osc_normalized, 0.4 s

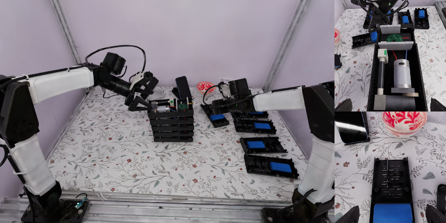R 473 -224 92, 71 23 -66, 30 -95 -1, 81. L 352 101 222, 8 -84 -53, -100 -5 -7, 93. Camera -186 2 643, 74 4 -67, 4 -100 -1

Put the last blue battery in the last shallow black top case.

[0.001, 0.001, 0.003, 0.000, 0.000, 0.000, -0.69, 0.000, 0.070, 0.025, 0.004, -0.002, -0.005, -1.00]
